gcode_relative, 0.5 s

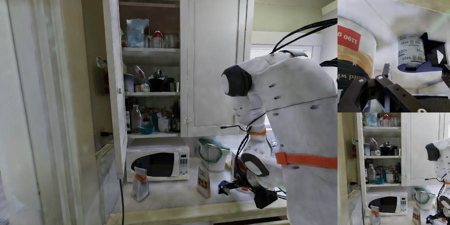R 336 -279 72, 69 -13 -71, 19 98 1, 73. Camera 14 369 593, 85 -51 -11, -52 -86 -1

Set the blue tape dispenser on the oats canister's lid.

G91 G1 X-0.2 Y0.1 Z0.5 A0.0 B0.0 C0.0 S73.7
